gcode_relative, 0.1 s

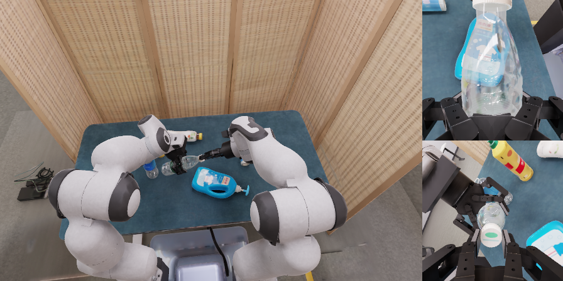R 438 -38 268, 5 84 -54, 46 -50 -73, 30. L 438 56 182, -18 -44 -88, -98 12 14, 51. Camera -158 -45 1252, 57 -2 -82, -3 -100 1

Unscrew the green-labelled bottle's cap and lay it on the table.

T1 G91 G1 X0.0 Y-4.5 Z3.0 A0.0 B-1.4 C0.9 S0.4
T2 G91 G1 X-1.8 Y-1.1 Z0.0 A-0.1 B0.4 C-0.2 S11.3
